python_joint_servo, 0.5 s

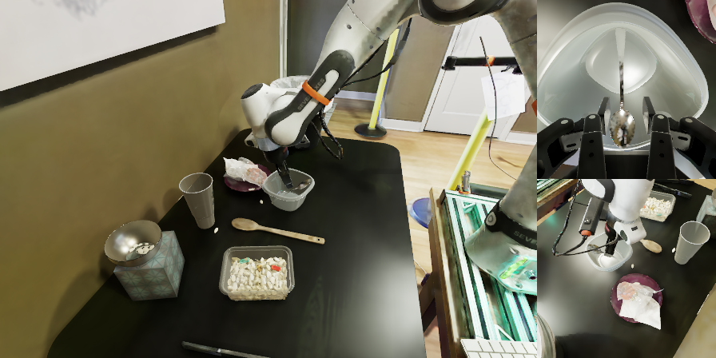R joints -17 40 10 -103 -25 127 -23, 575 -123 87, -25 -18 -95, 52 -86 3, 40. Camera 350 561 641, 32 -73 -60, -93 -38 -4
arm.servo_j([-0.302, 0.697, 0.176, -1.798, -0.433, 2.221, -0.403])
arm.gripper.move(0.040)

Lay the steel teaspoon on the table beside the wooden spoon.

arm.servo_j([-0.318, 0.745, 0.183, -1.794, -0.452, 2.244, -0.435])
